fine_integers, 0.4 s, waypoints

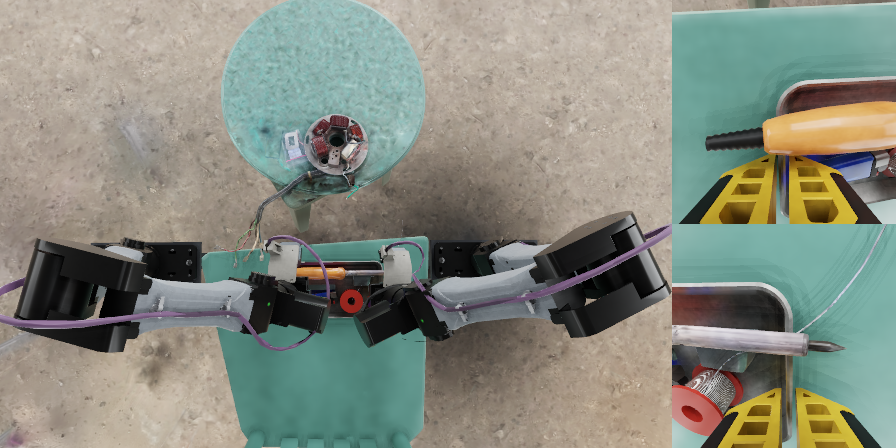R -72 -132 -23, 0 19 -98, 1 -98 -19, 5. L -58 47 -23, 3 -17 -98, 1 -99 17, 5. Camera 12 -22 854, 7 -2 -100, -1 -100 2
-7220,-13208,-2278,-29479,-91,-23,516,-5828,4707,-2271,29704,120,469,487

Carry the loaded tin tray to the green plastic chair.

-7218,-13210,-2287,-29475,-90,-23,2468,-5902,4866,-2220,29659,95,592,2456
